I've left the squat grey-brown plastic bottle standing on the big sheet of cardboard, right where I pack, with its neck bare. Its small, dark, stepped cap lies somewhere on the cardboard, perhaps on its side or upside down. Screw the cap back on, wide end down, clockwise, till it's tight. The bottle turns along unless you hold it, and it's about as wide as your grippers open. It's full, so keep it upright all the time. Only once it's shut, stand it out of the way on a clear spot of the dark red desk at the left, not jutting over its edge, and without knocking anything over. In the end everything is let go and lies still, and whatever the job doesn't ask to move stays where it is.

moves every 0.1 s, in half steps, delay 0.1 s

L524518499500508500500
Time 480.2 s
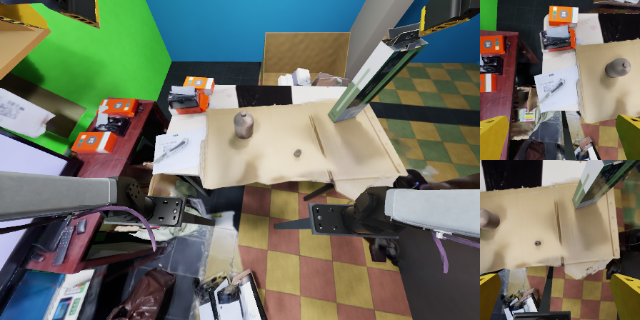C565 R586535326504589545600499493093 L424533335503586551600499495093

L548538498497518500500
L545532498500516500500
L548524498504518501500
L551520501510518502500
L567532497508524500500
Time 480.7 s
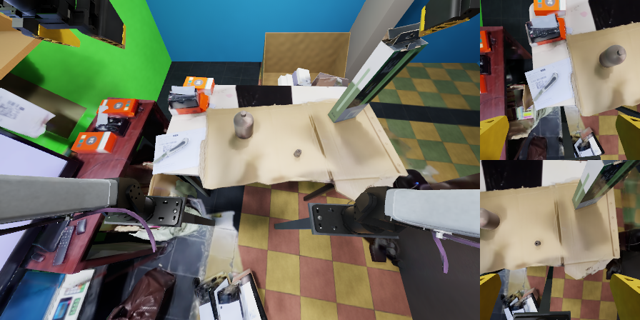C565 R586535326504589545600499493093 L431541335509589545599498484093

L550522499508516500500
L549522505508514500494
L554524506510516499494
L566534502507522499500
L549522502507514499500
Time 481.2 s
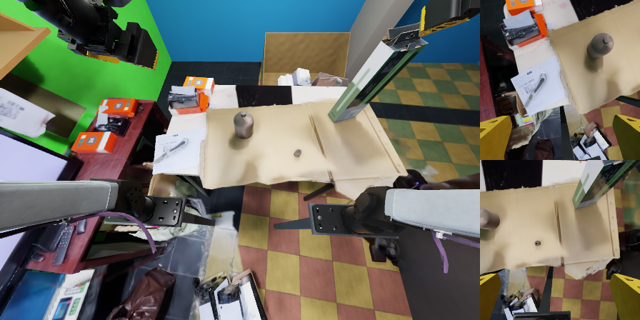C565 R586535326504589545600499493093 L444551333516590541595498468088

L549520505509514497500
L554526506509516497500
L566538502507520499500
L551524504507514499500
L551524509507512499495
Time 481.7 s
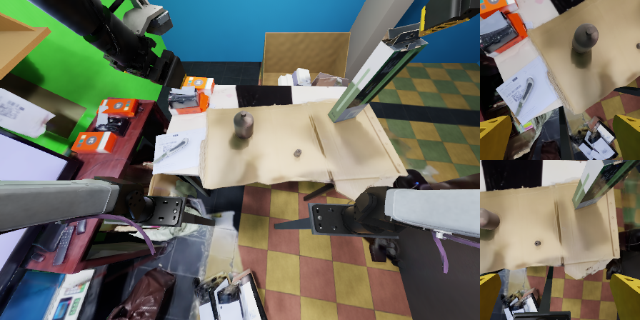C565 R586535326504589545600499493093 L455560332522591536589497454088

L555532511506512500495
L568548507503518500500
L552540508500512500500
L552540511503512500500
L558540511503512500500
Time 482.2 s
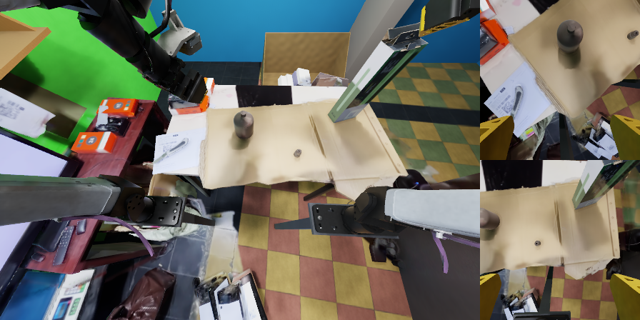C565 R586535326504589545600499493093 L466567331526591533582497443083

L571552507501516501500
L554542506500510500500
L552540508501510499495
L558540508504510499500
L572552505503514500500
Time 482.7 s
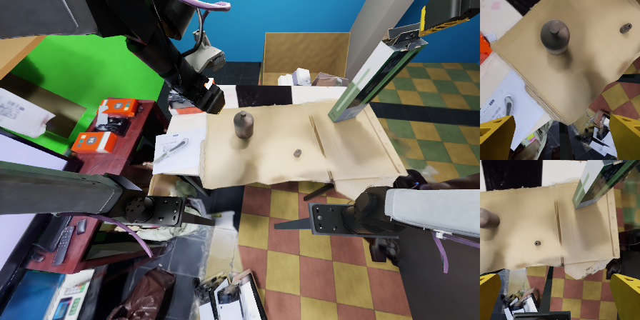C565 R586535326504589545600499493093 L477576331528591529576497435080

L555544505500510500500
L555542508501508501500
L558542508503508500500
L573552504501512501500
L557540504501508499500
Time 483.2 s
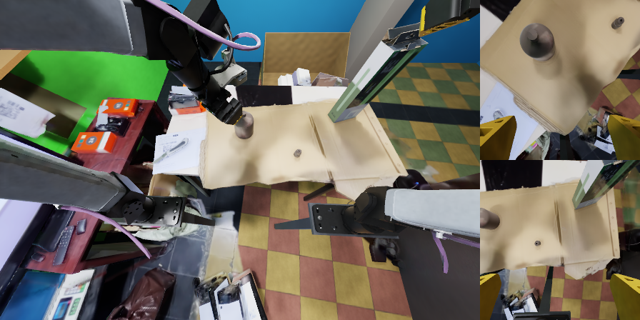C565 R586535326504589545600499493093 L489586330529592524568498427079

L555538508501506499500
L562536509504506499500
L576548507503508500500
L564534508504506499500
L568524515504504496494
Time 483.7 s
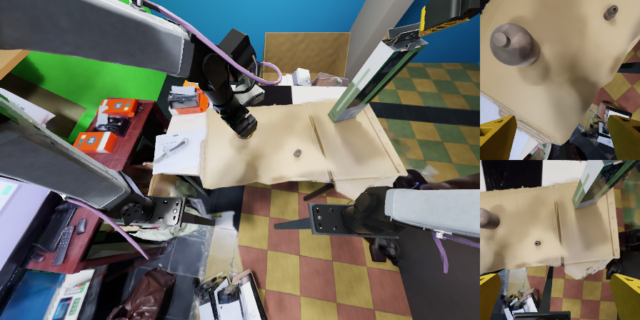C565 R586535326504589545600499493093 L499598328528594519562497422079

L573520521509504494494
L587532518507508496500
L568528512506506497500
L566528511503504497500
L572528514504504496500
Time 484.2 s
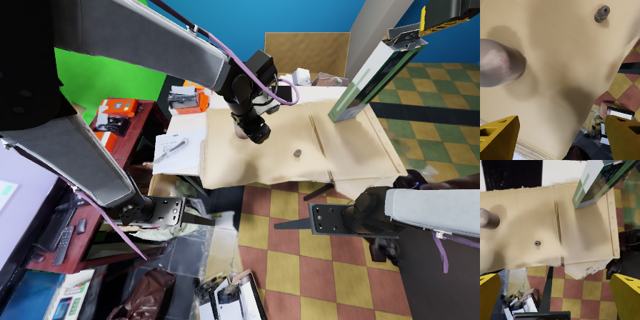C565 R586535326504589545600499493093 L510606328528594517557497418073

L586538514504506499500
L569532508
L565534507503502500495
L566536508504502499495
L579544510504504499500
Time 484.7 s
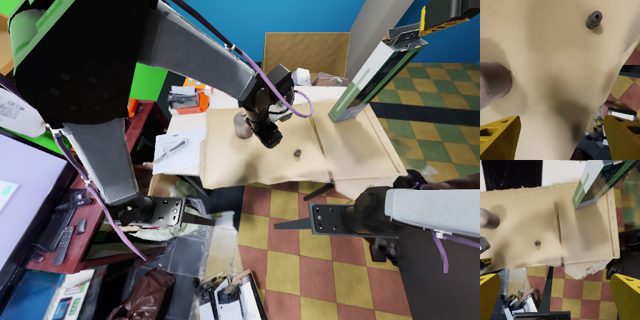C565 R586535326504589545600499493093 L521614328528595515553498415070

L564536505
L564538502501502501500
L568538507503502500500
L579548507501502501500
L554544498
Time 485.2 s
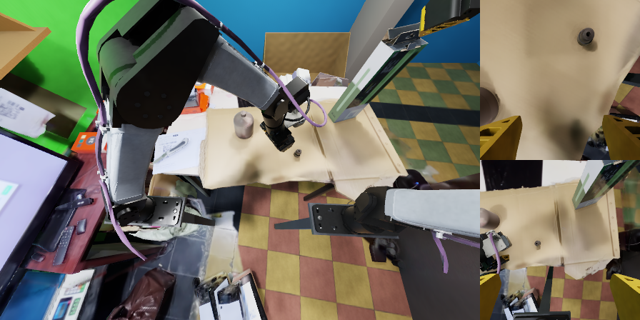C565 R586535326504589545600499493093 L534622329529595515549498413069

L552546494499502504495
L554548495498502507495
L564552497500502506500
L545550489497500508500
L529548483497500511500
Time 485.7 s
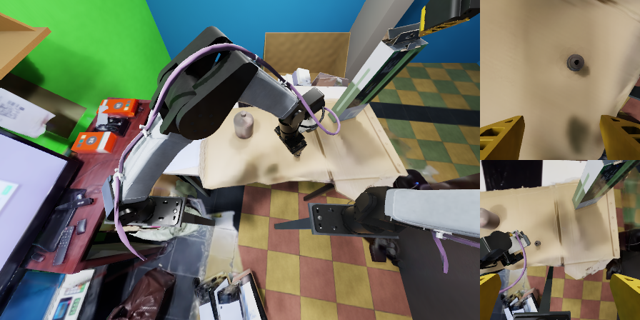C565 R586535326504589545600499493093 L548631330531594514546499411064

L523542489497498511500
L524538493498498510500
L520536492497498511500
L511534489497498511500
L507532487497498511500
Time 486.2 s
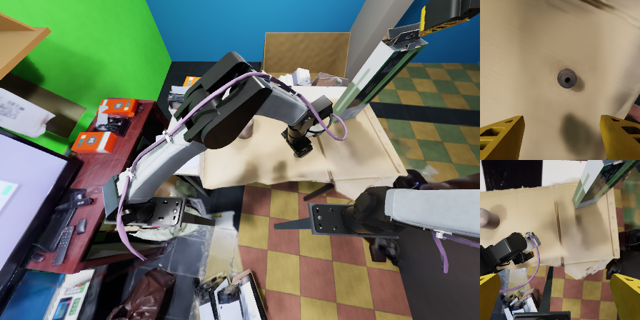C565 R586535326504589545600499493093 L555636330530594514545499411064

L503530486497498511500
L503528489496498510500
L503528489496498510500
L503528489497500508500
L499526487497500508500
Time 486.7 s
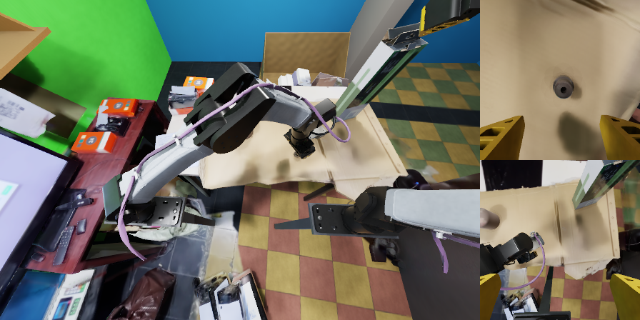C565 R586535326504589545600499493093 L558639330529595514544499410064

L495524486497498508500
L495520486497498508500
L495518489497498508500
L495516489497498508500
L495518489497498508500
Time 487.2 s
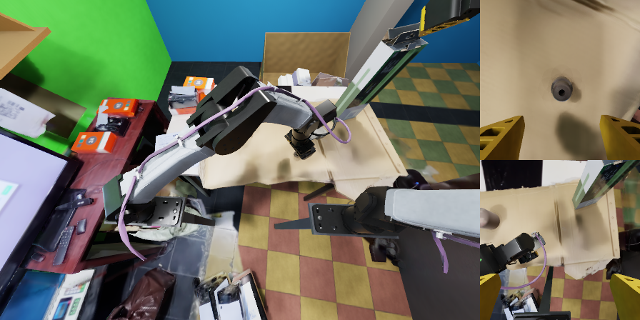C565 R586535326504589545600499493093 L558640329529595513544499410064

L492516489497498508500
L492512491498500507500
L494504497
hold
L501496504
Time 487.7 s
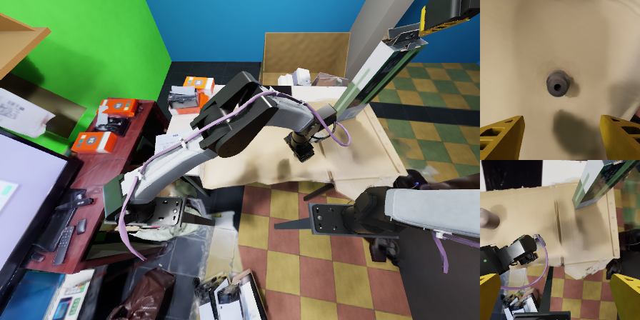C565 R586535326504589545600499493093 L557642327524596512545500410064

L503498503
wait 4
L510522507500500497500
L515538513501500496500
L515542513
L511542511501500496493
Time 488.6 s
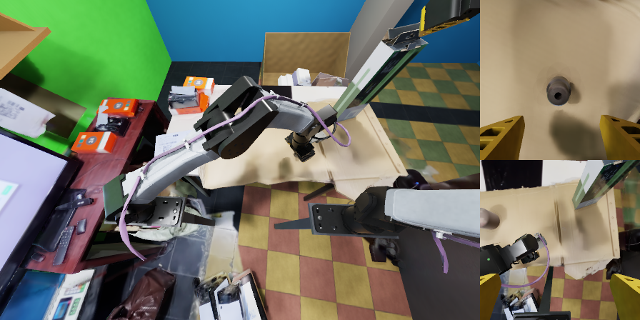C565 R586535326504589545600499493093 L559645328525596512545500411064

L517530514503500494493
L522520517504500493500
L524514519503500492500
L517512514503500494500
L510512510
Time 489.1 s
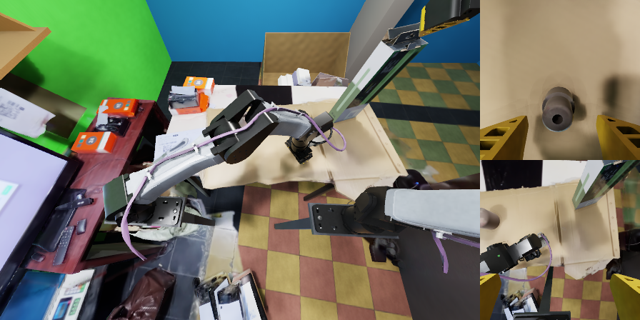C565 R586535326504589545600499493093 L561652329525596513545500411058

L507514510
L506516509
L506518509
L501514507
L500508506
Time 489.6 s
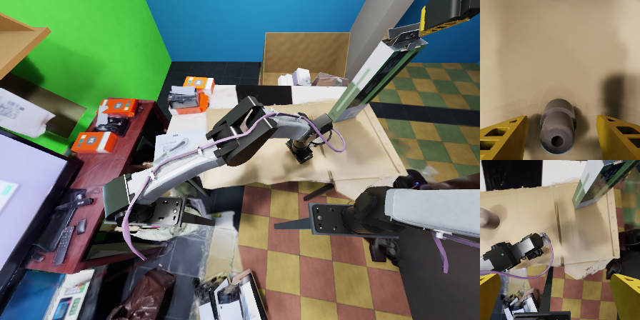C565 R586535326504589545600499493093 L563655330527595513545500411058

L497502506
L498500507
L497500506
L497500506
L497502503
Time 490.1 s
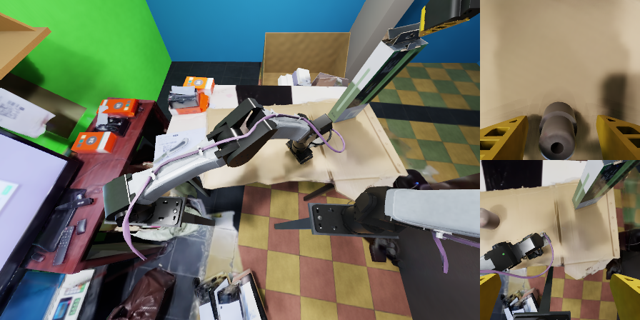C565 R586535326504589545600499493093 L563655330527595513545500411058

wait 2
L500500500500500500460
L500500500500500500460
L500500500500500500462
L500500500500500500471
L500500500500500500471
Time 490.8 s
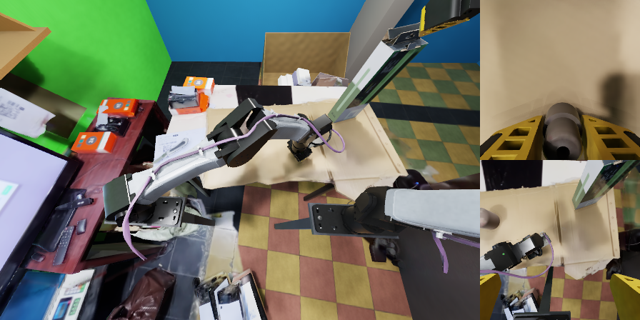C565 R586535326504589545600499493093 L563656330527595513545500411030

L500500500500500500471
R483524508507492504500 L496470501
R469548517511486509500 L494440503500498500490
R470542515513486510500 L493440501
R460532525524482510500 L480416514500490497490
R451528536531476512500 L469398525501482496490
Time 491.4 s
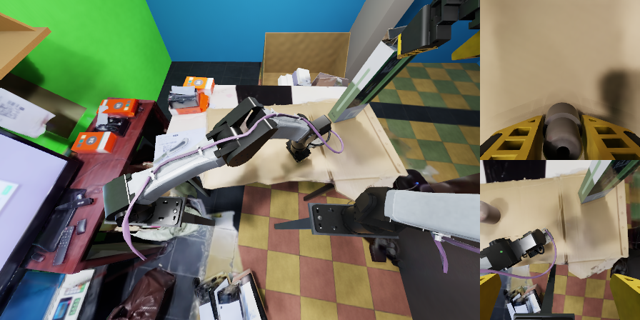C565 R585544326500590543600502495093 L560656329524596512545500411030

R440544536534472515500 L461380538503476492490
R451526536530476513500 L484382546509476486490
R451526539532476513500 L479390553510472485490
R448526545535474513500 L470402552510468485490
R439542540535470516500 L450412549507464487490
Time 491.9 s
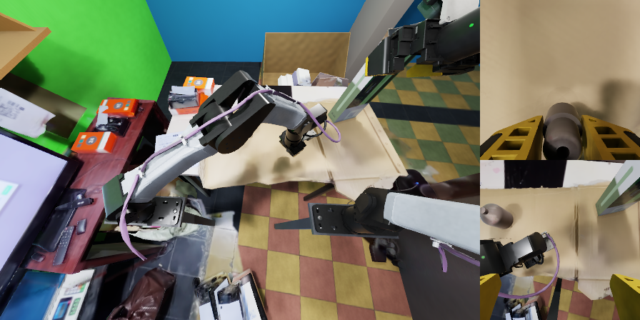C565 R577557330489585551599509507093 L550646332519597512554500416030

R451522536530474513500 L465420545507470487490
R450518540532474513500 L470412552510468485490
R447520543535472513500 L465408550510466485490
R437540539535468516500 L450406549510462487490
R450520532531472512500 L465414545512468486490
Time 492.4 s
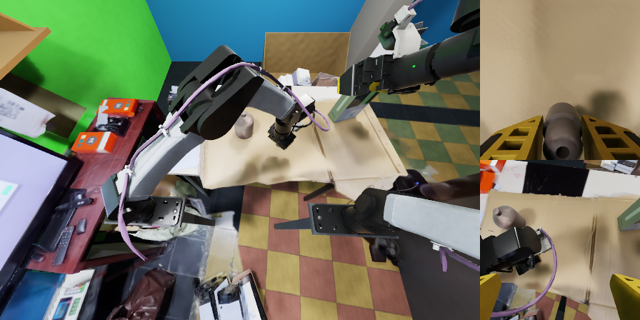C565 R569569334475578557597516521093 L538640337514598515568501427030

R451514539535472513500 L464416549512468486490
R446518545537470515500 L457418545512466486490
R437544542532466516500 L444416546511462489490
R449530533525472514500 L460422542511470489490
R450524535530472513500 L460418545511468489490
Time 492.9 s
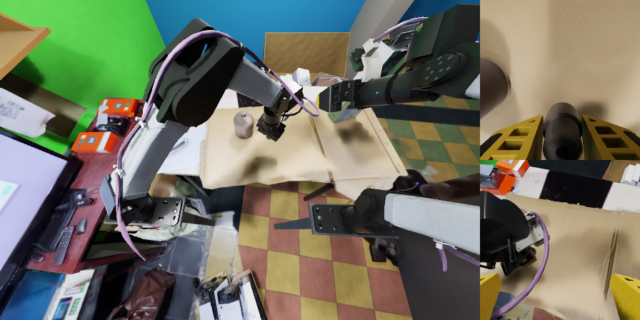C565 R561581337462570560591520535093 L527632342511598518581502441030

R447522540534470515500 L450420540510466490490
R436542537535464516500 L434420539509462492490
R449528528527472513500 L447428532510468493490
R449518530532470513500 L444428532510468493490
R447514537537468515500 L440428527509466494490
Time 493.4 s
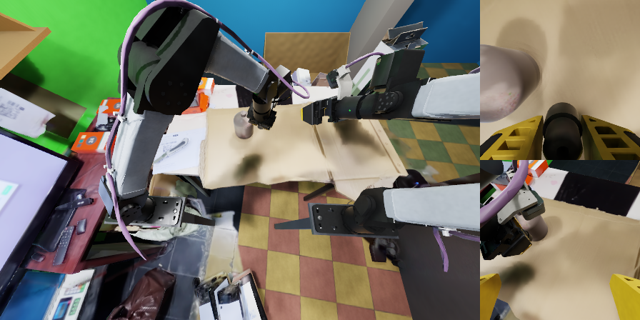C565 R554593341449562560585523548093 L518625349510597523590501457030

R439538535535464516500 L427426529507462496490
R435550527534462517500 L419420537507458496490
R433540532539460518500 L415420536507456496490
R433530534542460518500 L415424530506458497490
R434526536542460518500 L439438515506470497490
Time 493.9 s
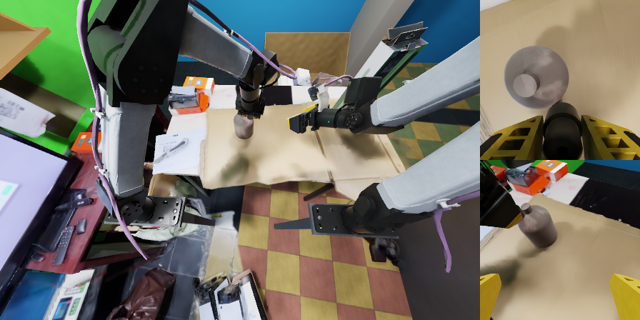C565 R545608346435552555573525563093 L506617356506596527597501477030

R434520542545460518500 L462452504506480500490
R436518546546460519500 L479464493506490500490
R436522540544460519500 L485468493504492499490
R436528532541458519500 L487466493504494499490
R437530525539458518500 L489464494506494497490
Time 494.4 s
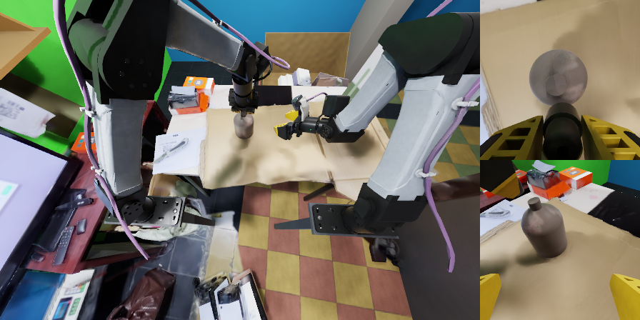C565 R536622352421538548558520579093 L501615358503596527599501486030

R437536522537458517500 L493466496506496497490
R439540515532458516500 L496472501506498497490
R443540511529460516500 L500486503
R456524501521468513500
R462522495518472513500 L499506499
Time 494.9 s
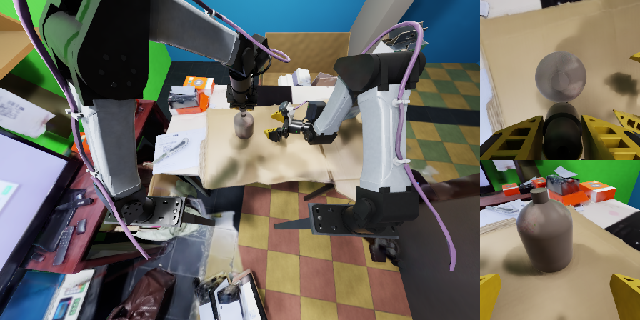C565 R526633359410525537540510591093 L500610358503595530599500488030

R465518492515474510500 L499504499
R466524494515474510500
R470524490511476509500
R475520488510478507500
R478516486508480506500
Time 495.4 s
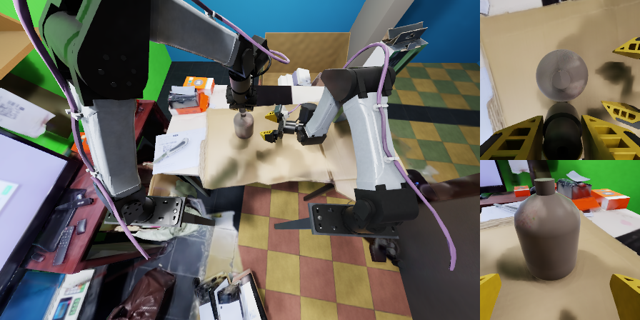C565 R522638361406518529530505595093 L499610357503595530599501488030

R479516484507482507500
R479518484506482506500
R480520486503484506500
R482518484503484506500
R485514484501486504500
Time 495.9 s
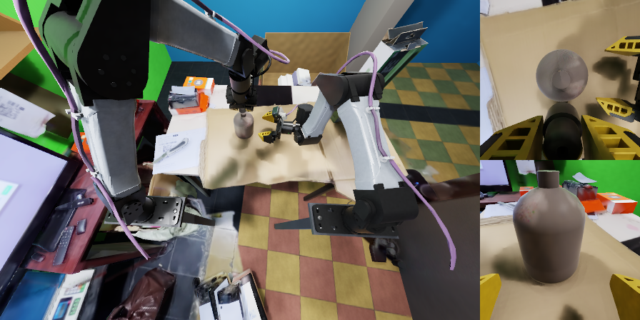C565 R520640362404516525525501597093 L499610357503595530599501488030

R488510481501488504500
R489508480500490503500
R490508481500490503500
R490508481500490503500
R490508481500490503500
R492508483500492503500
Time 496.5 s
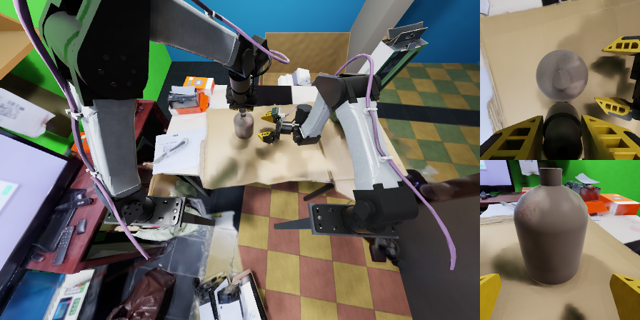C565 R519641361404515523523501597093 L499610357503595530599501488030

R495504489501494501500
R497500497
R499496501
R500496503
hold
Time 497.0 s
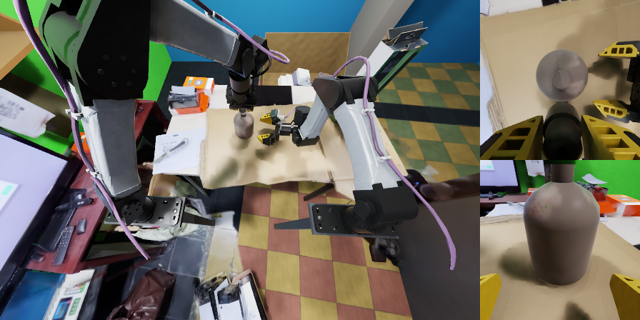C565 R518642359403514519520501598093 L499610357503595530599501488030

hold
R484512507
R469528514
R453534518
R452534516494504500500
R469522517493508498500
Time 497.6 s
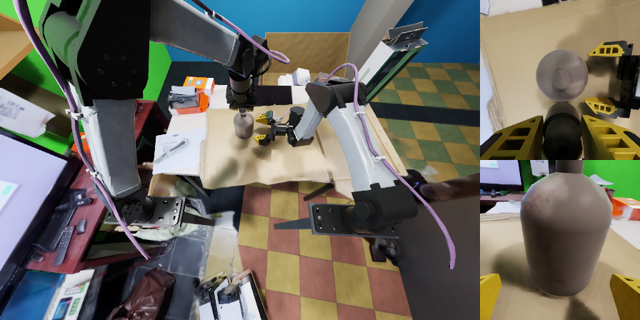C565 R512645360402512515515498599093 L499610357503595530599501488030

R477512522493512498500
R481508524494514497500
R486508522494512497500
R484510518494512497500
R486510517493510498500
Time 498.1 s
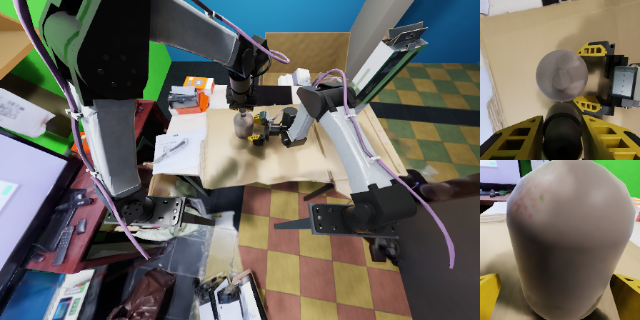C565 R506646361402512515515498599093 L499610357503595530599501488030

R484512515493510498500
R484512513493510498500
R481510510493508498500
R480510508493508498500
R483510508493506498500
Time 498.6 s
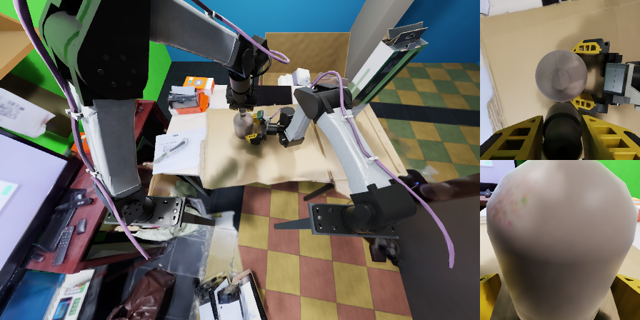C565 R504647363402513517517498599093 L499610357503595530599501488030

R489510505493506498500
R493510504493506498500
R497512503493508498500
R499512504493506498500
R499512504493506498500
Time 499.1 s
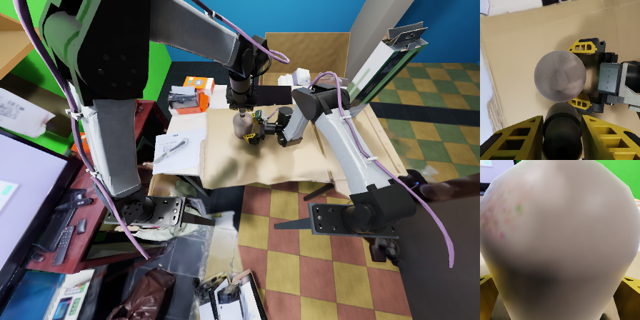C565 R502647363402512517517498599093 L499610357503595530599501488030

R500510503493506498500
R501508504494506500500
R503504503
R503502503
hold
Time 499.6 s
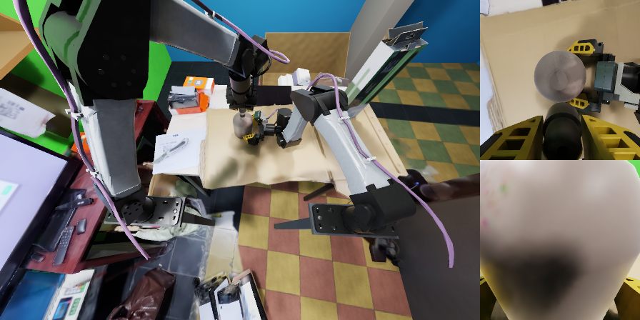C565 R501648363403513519519501598093 L499610357503595530599501488030

R503498503
R501498501
hold
hold
hold
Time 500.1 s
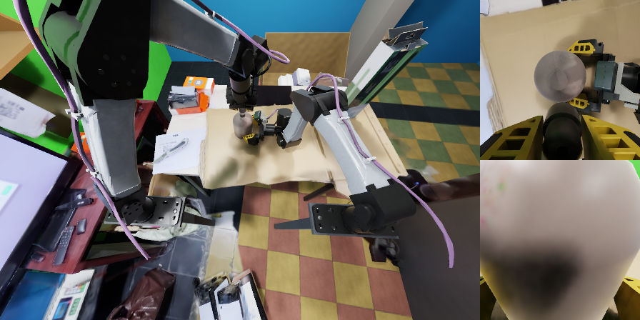C565 R501648364403513519520502598093 L499610357503595530599501488030

R501498501501500499460
R501498501501500499460
R501500501501500499460
R501500501499500499460
R501500501499500499460
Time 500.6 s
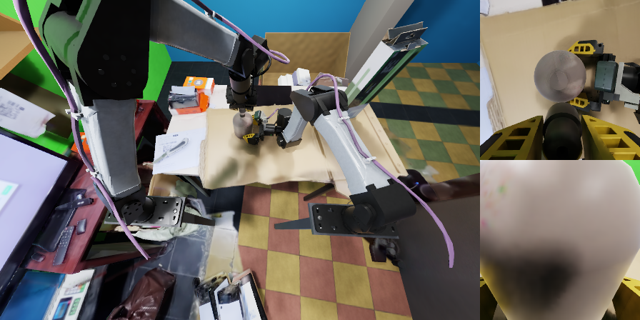C565 R501648364403513520520501598089 L499610357503595530599501488030

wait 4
L500508508
L500514517
L501520524
L501526533
L502530540
L504530544
L507528535
